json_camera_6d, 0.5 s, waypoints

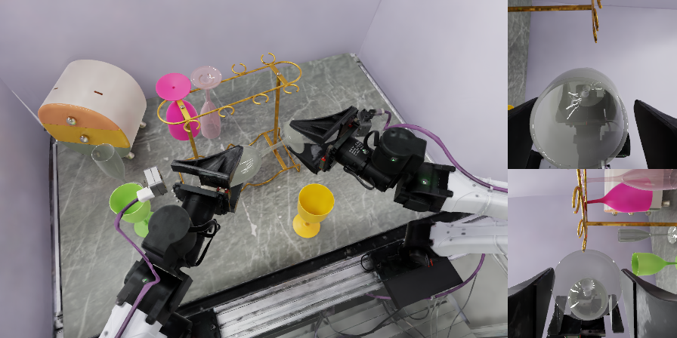R 87 -68 633, -73 -57 38, 2 53 85, 69. L -35 -7 589, 26 -82 50, 0 -52 -85, 91. Camera 833, 0 -51 -86
{"right": {"position": [0.087, -0.068, 0.633], "rotation": [0.685, -0.626, 0.372, 0.023, 0.529, 0.848], "gripper": 0.069}, "left": {"position": [-0.035, -0.007, 0.589], "rotation": [-0.965, -0.223, 0.140, -0.002, -0.524, -0.852], "gripper": 0.091}}

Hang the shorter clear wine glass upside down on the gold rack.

{"right": {"position": [0.069, -0.100, 0.609], "rotation": [0.576, -0.817, 0.041, 0.247, 0.222, 0.943], "gripper": 0.028}, "left": {"position": [-0.145, 0.023, 0.586], "rotation": [-0.986, -0.122, -0.112, 0.163, -0.596, -0.786], "gripper": 0.092}}
